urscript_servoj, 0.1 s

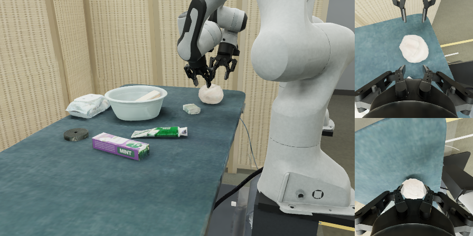R joints -23 10 -24 -137 31 126 -14, 341 -521 109, 10 42 -90, -98 21 -1, 58. L joints -39 33 -17 -109 -25 155 27, 379 -336 112, -8 -43 -90, -98 21 -1, 51. Camera 31 943 433, 32 -88 -34, -94 -34 -1
servoj([-0.4013, 0.1721, -0.4223, -2.3856, 0.5478, 2.1962, -0.2378]) # right
rq_move(81) # right
servoj([-0.6888, 0.5686, -0.2888, -1.8983, -0.4413, 2.7106, 0.4654]) # left
rq_move(102) # left

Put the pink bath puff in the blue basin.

servoj([-0.4062, 0.1935, -0.4260, -2.3642, 0.5489, 2.1818, -0.2424]) # right
servoj([-0.6884, 0.5947, -0.2914, -1.8684, -0.4403, 2.7061, 0.4644]) # left
